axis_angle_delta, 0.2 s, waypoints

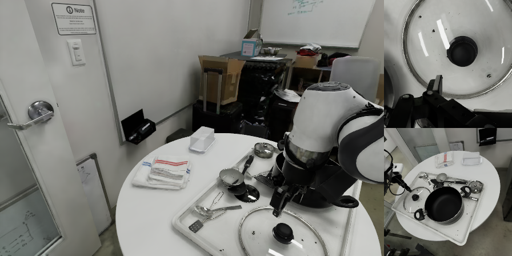R 504 141 140, 2 1 -100, 19 98 1, 87. Camera 408 611 593, 62 -64 -46, -72 -70 1

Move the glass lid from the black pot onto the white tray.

position: -1.4 -0.6 1.3; rotation: -0.46 0.89 -0.02 1.4; gripper: 8.8
